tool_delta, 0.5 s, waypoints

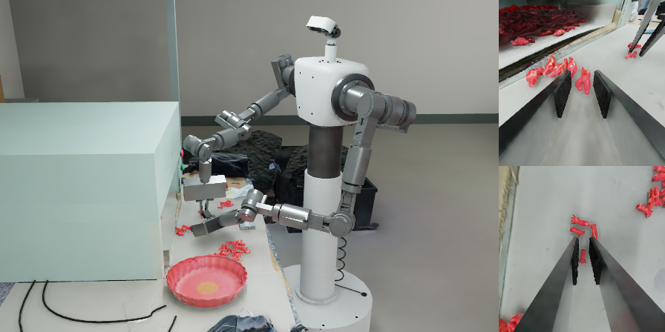R -190 861 1805, -9 94 33, 97 0 25, 12. L -204 862 1666, -63 47 62, 71 0 71, 28. Camera 878, 0 34 94, 100 0 0

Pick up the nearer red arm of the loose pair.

R500500500500500500488 L501500501500500500472
